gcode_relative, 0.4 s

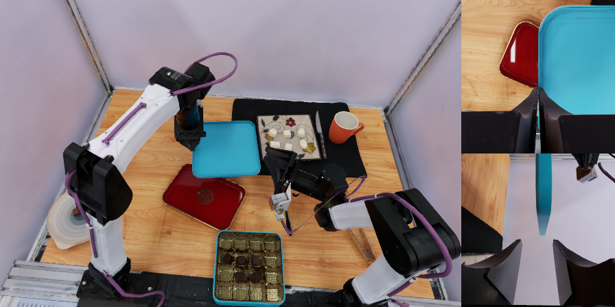R 346 -67 179, 36 93 -1, 1 0 100, 43. L 352 148 198, 28 2 -96, 14 -99 2, 2. Camera -110 20 847, 56 2 -83, 8 -100 3

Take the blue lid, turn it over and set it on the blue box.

T1 G91 G1 X0.0 Y0.0 Z0.0 A0.0 B0.0 C0.0 S43.8
T2 G91 G1 X-0.5 Y0.4 Z-0.1 A0.1 B0.1 C0.0 S0.0
